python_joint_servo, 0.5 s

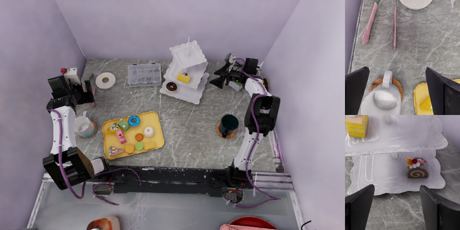R joints -8 122 91 -11 -70 -38, 512 -222 143, 38 89 -23, 91 -40 -4, 69. L joints 24 71 60 -30 11 9, 326 423 193, 76 13 -64, 17 -99 0, 82. Camera -161 -13 972, 46 1 -89, 4 -100 1
right.servo_j([-0.133, 2.132, 1.589, -0.195, -1.215, -0.663])
right.gripper.move(0.069)
left.servo_j([0.423, 1.238, 1.045, -0.523, 0.189, 0.163])
left.gripper.move(0.082)

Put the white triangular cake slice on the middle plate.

right.servo_j([0.022, 1.880, 1.634, -0.801, -1.115, -0.839])
right.gripper.move(0.068)
